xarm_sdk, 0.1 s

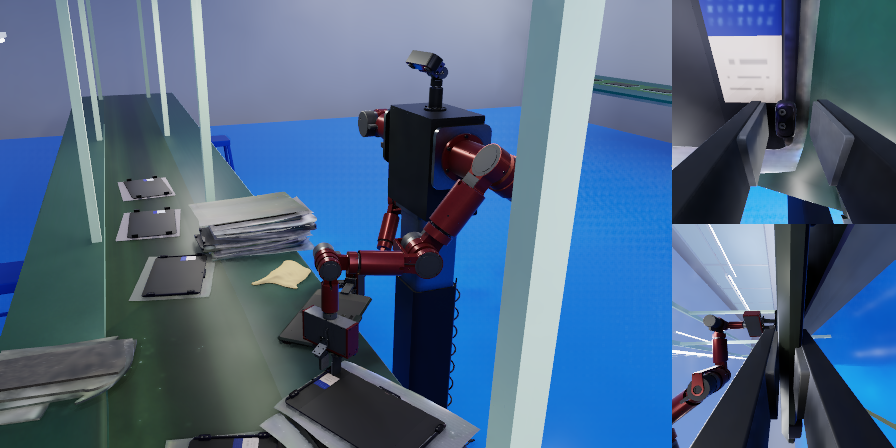R 290 -22 19, 65 76 -5, -3 -4 -100, 8. L 503 419 57, 0 0 -100, 50 -87 0, 31. Camera 948 1675 935, -32 -88 -34, -94 34 0
right.set_servo_cartesian([290.3, -21.6, 18.9, -93.0, 0.0, -40.3])
right.set_gripper_position(86)
left.set_servo_cartesian([503.1, 419.3, 57.0, 179.9, 0.0, 30.1])
left.set_gripper_position(339)

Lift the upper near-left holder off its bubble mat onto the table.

right.set_servo_cartesian([286.4, -28.2, 50.1, -91.6, -0.1, -40.3])
right.set_gripper_position(0)
left.set_servo_cartesian([503.1, 419.6, 56.9, 179.9, 0.0, 30.0])
left.set_gripper_position(161)
